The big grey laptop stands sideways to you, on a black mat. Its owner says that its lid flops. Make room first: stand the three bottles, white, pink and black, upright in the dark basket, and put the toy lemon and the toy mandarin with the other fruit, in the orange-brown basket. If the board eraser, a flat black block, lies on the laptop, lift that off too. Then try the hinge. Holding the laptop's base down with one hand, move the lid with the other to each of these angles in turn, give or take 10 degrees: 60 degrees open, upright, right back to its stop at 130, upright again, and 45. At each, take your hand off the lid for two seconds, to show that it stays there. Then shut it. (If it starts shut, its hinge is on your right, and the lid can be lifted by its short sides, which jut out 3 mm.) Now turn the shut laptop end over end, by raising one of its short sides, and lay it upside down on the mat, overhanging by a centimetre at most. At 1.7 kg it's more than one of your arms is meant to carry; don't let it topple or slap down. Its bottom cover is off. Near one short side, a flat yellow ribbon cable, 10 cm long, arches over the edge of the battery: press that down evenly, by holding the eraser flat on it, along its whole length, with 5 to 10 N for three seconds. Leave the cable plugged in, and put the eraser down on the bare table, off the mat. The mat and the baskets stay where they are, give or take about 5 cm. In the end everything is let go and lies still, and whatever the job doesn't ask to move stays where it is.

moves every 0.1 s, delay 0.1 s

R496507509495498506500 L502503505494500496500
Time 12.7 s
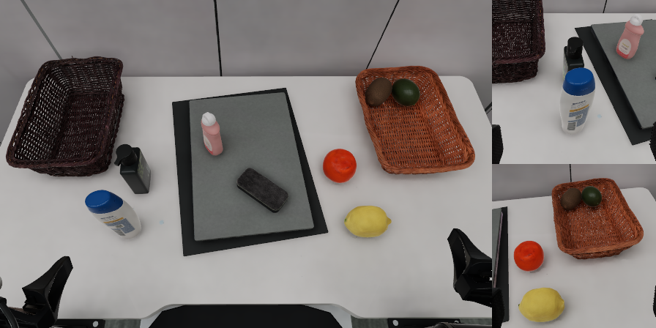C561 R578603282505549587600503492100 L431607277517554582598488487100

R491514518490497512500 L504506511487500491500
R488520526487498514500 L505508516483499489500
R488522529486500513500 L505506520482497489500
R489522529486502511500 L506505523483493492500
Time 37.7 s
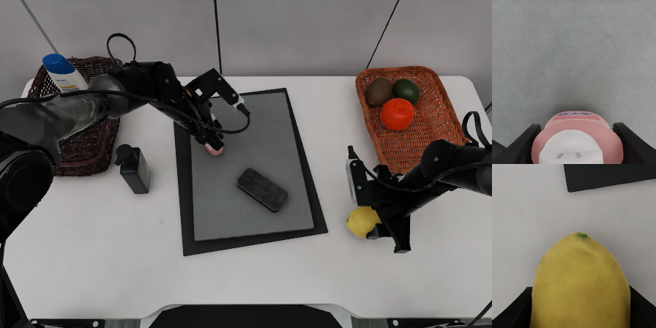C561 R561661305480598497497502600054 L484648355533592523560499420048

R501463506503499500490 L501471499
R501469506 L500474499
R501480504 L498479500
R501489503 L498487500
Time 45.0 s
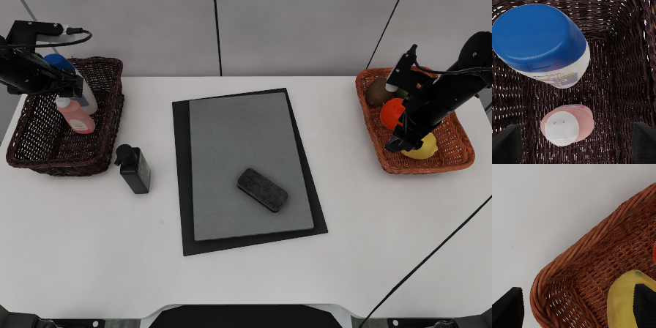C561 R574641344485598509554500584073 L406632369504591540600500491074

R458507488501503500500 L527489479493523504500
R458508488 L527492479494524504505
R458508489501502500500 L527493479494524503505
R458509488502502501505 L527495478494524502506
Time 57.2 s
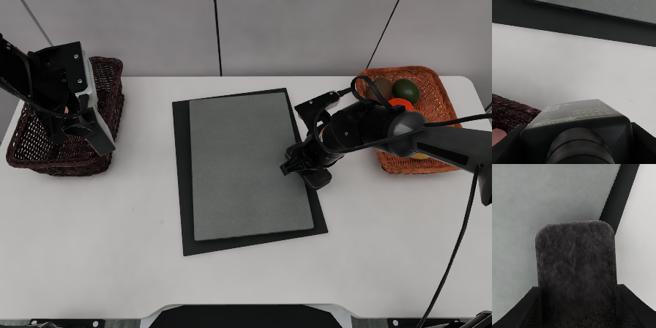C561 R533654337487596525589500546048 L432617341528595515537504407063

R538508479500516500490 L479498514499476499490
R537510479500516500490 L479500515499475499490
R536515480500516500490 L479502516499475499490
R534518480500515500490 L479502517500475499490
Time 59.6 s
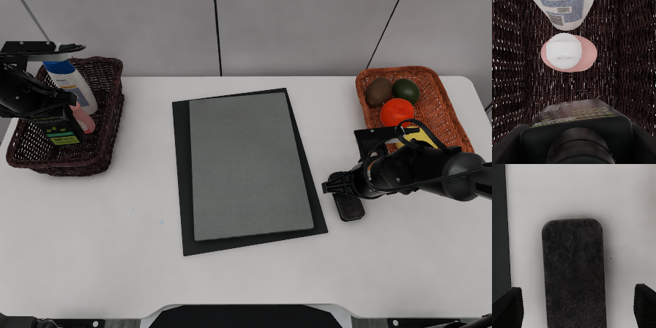C561 R554658325496596529599499515074 L404634355502596529600497502063

L498512506502499501490
L498512505
L498509505
L498506505
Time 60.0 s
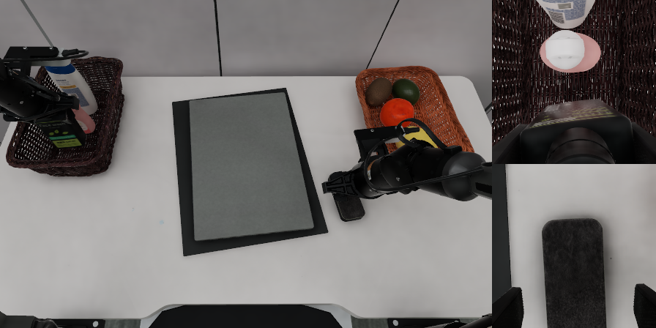C561 R554658325496596529599499515074 L404637356502596529600498502063

L498504505
L498503505
L499503505
L499503504
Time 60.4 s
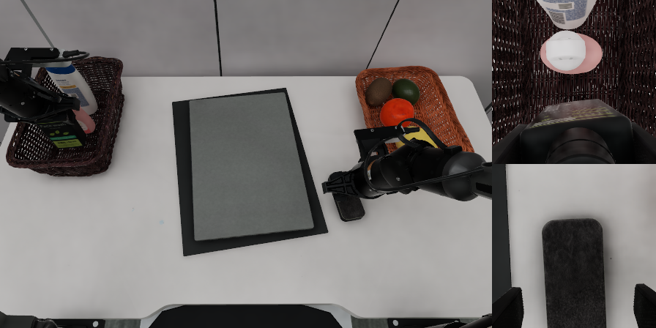C561 R554658325496596529599499515074 L404638356501596529600498502063

L499502502
hold
hold
hold
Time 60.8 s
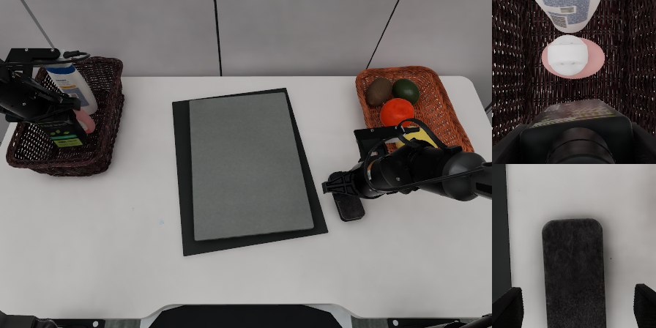C561 R554658325496596529599499515074 L403639357501595530600498503063

R489495496499494497500 L500512500
R479490492498487493500 L500525501
R472488490498483490500 L500529501
R472490490499481488500 L501526501
R472493489499481488500 L501513501500501500523
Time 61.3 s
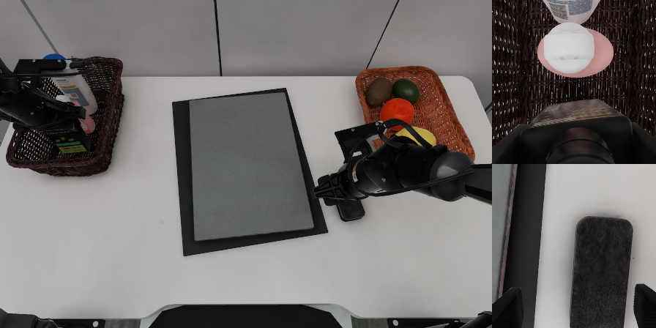C561 R547655323499596527595493530074 L403646356500596529600499503063

R472495489500482487500 L501504502501501500523
R472497489500482487507 L501503500500500499519
R473499489501482486507 L502504498
R474500490502482486506 L502491497
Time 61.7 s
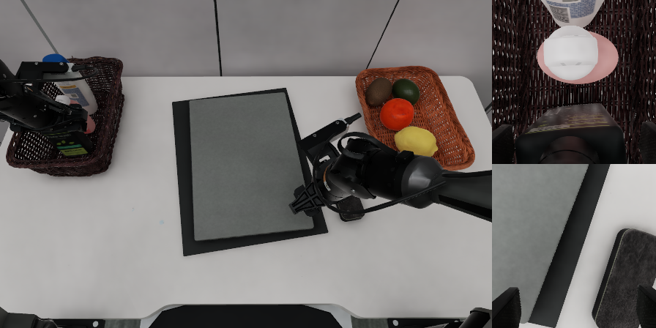C561 R536651319504596528584481550079 L403647358500595532600499503085

R474500490503482486500 L503479497
R473500490504482486505 L502467497
R474499491505483486500 L502461497
R484501495504489490500 L501473495
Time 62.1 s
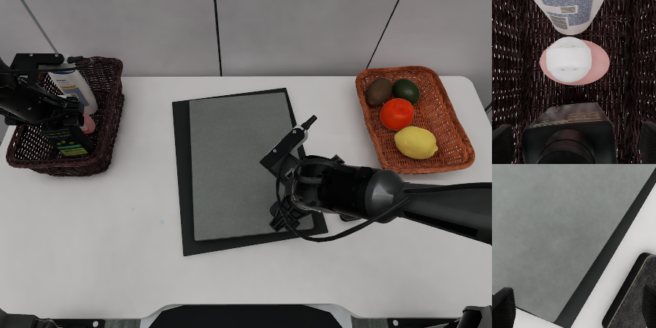C561 R525650315510594534568469567085 L403641358501595532600498502085

R486501496504490491500 L501477494
R487502496504490492500 L501479494
R486502496505490492500 L500477495
R490502497504493494500 L500482495
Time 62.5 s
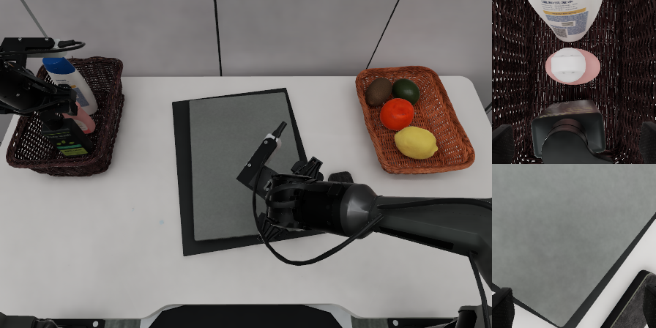C561 R519649313512591540555460574086 L403633358501595532600498502085

R492503498504494495508 L500490495
R493503499503495495508 L500495495
R493503499503495495500 L500497496
R494503499503495495500 L500498496
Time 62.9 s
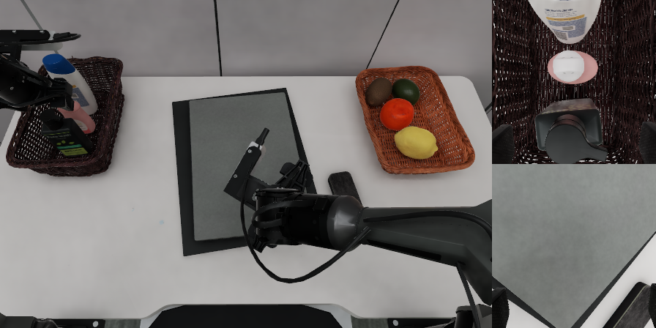C561 R515649312512589544547456576093 L403629358501595532600498502085

R494503499503495495500 L499498496
R494503499503496495500 L499498496
R495503500503496496500 L500498497
R498503501502498497500 L500498498
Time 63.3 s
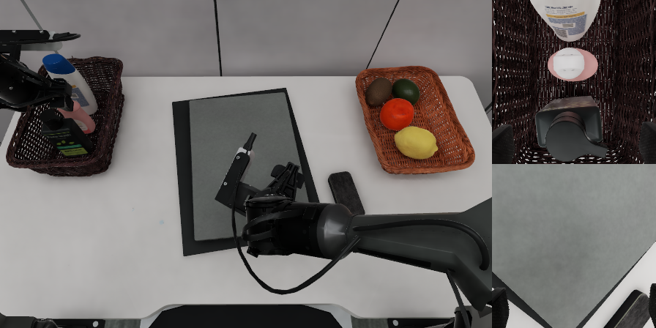C561 R512649311512587547541452578093 L403629357501595531600498502085

R500503501502499497500
R501504502
R502504502
R502504502
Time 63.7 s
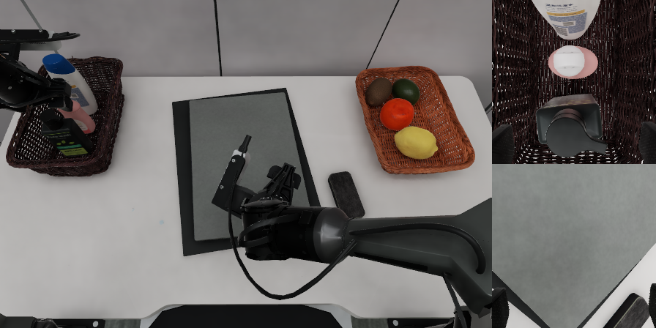C561 R512648311512587549539451578093 L403629357501595530600498503085

R502504502
R502503501
R501502501
hold
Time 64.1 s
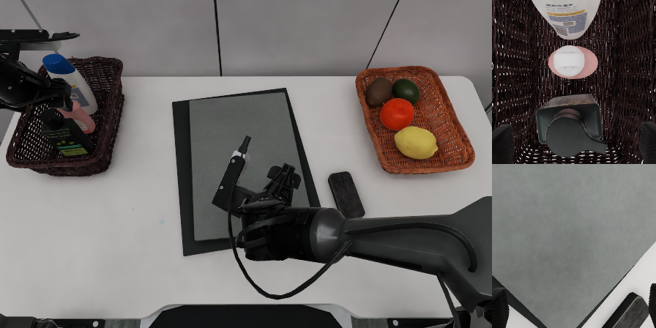C561 R512649311514586549538450577094 L403629357501595530600498503085

hold
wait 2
R489498496504494498500 L507492500505502505500
R478497493508488496500 L515483499510503510500
R470496491512484494500 L524487498513505512500
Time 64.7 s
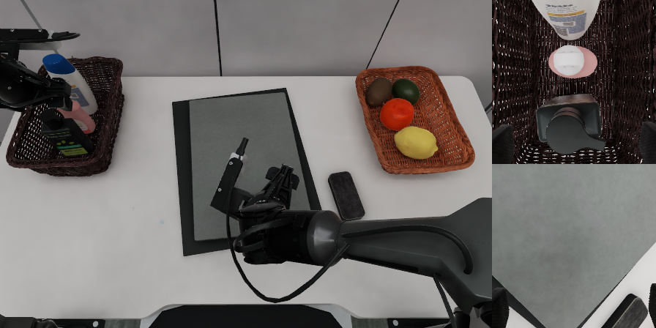C561 R510649311514585552535447577094 L404627356499595532600500502085

R468496492513483494500 L530495499513506511500
R469497492514483495500 L532505499512508509486
R470497493513483495500 L534510499511510508486
R469499492513482496506 L534513499511512507478
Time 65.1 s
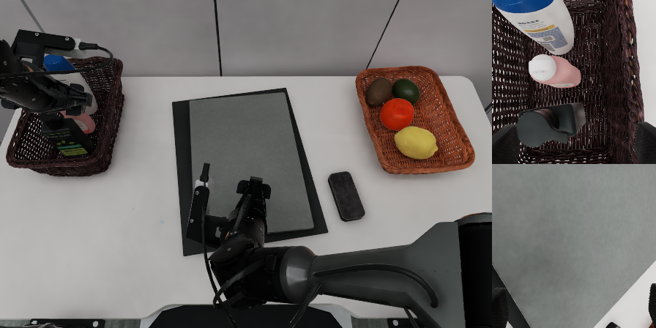C561 R500649307507576565515435574094 L414625354490589544599513495075

R469500492513481497506 L535514499511514507484
R469505492512481498500 L535515499511516505478
R469509492511481498500 L536515499512517504485
R475521493509483498500 L536515499512518502480
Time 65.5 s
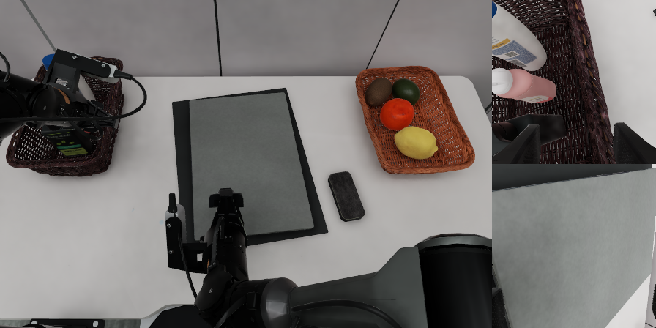C561 R489649305494565576497424565099 L424630353491583555596522482046

R479531493506485498500 L536515498511519501486
R489525495503491499500 L535515498510520499480
R496514497501495499500 L534515498509520498486
R500505498 L534515497508520497485
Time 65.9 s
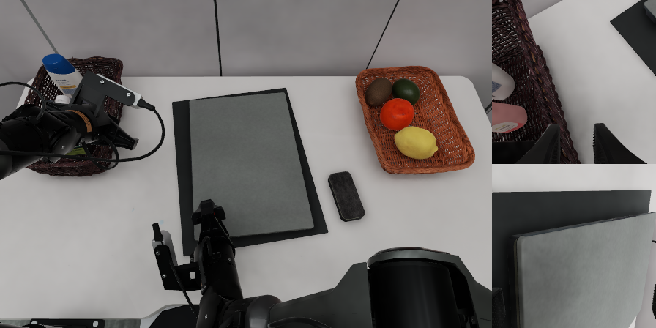C561 R483657303484560579487420558099 L434635352502576565590526466020

R502502499 L533517497507520496491
R503503499 L532519496505520493489
R503503499 L532519494503520492494
R502502499 L530519493501520490500
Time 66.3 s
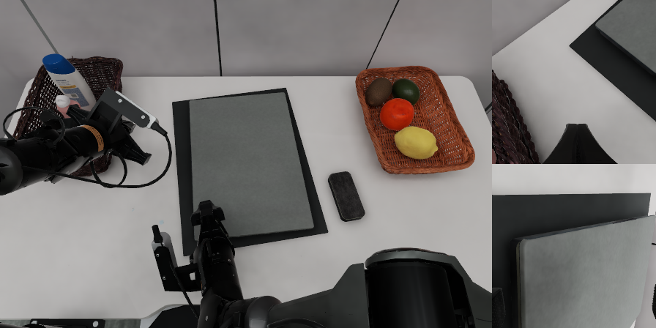C561 R483657303483559579486419558099 L444639351520570569582527449000

R501501499 L528519493500519489500
L527519492499518488500
L526518491497518488500
L519513492497512491500
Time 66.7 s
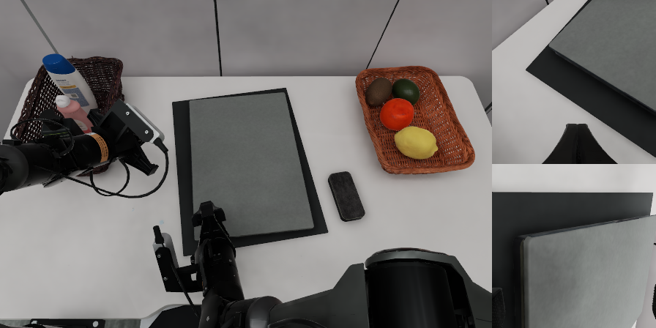C561 R483658303483560578486420558099 L452644350540566563572520433000

L517511493496511491500
L516509496496511491500
L516509496496511491500
L512507496497508493500
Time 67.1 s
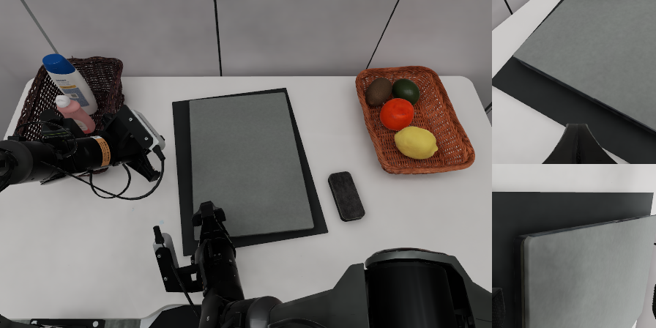C561 R483658303483560578486420558099 L457647349553564555564512424000

L511506496497507494500
L510506496496507494500
L510507496495507493500
L511507495495507493500
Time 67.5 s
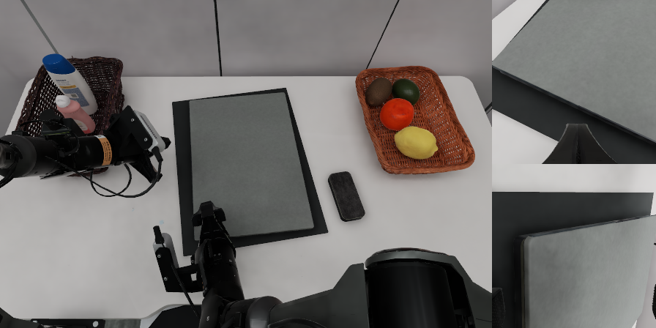C561 R483658303483560578486420558099 L460649348561563549558507419000

L511507495495507493500
L509505496496506495500
L506504496497503496500
L503503497498502497500
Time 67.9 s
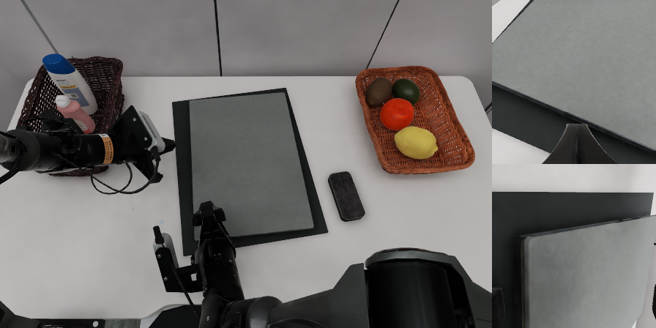C561 R483658303483560578485420558099 L462650348566562542553501415000

L502502497498501497500
L502502497498501497500
L503502497498500497500
L502502498
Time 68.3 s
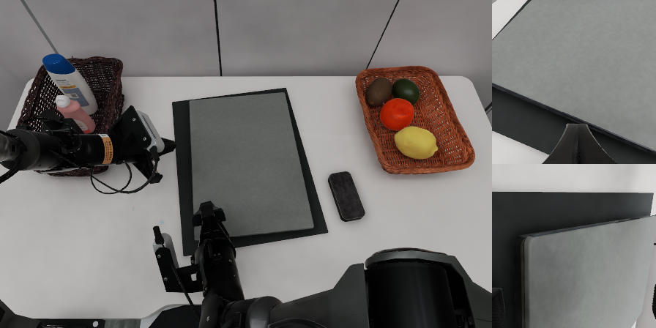C561 R483658303483560578485420558099 L463651348567561541552500415000

L501501499
hold
hold
hold
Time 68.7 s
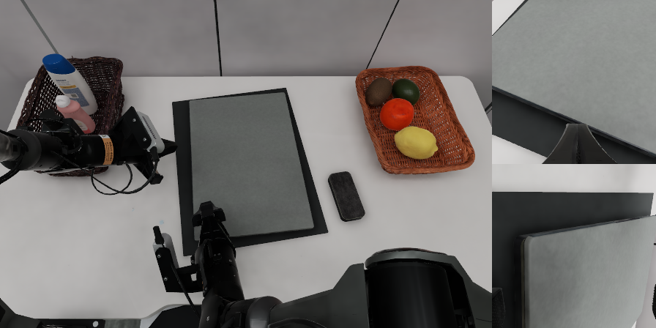C561 R483658303483560578485420558099 L463651347568561540552499414000

R500502507
R499504513
R498504516
R498503518
R498494516502501501500
R497486514504502502500
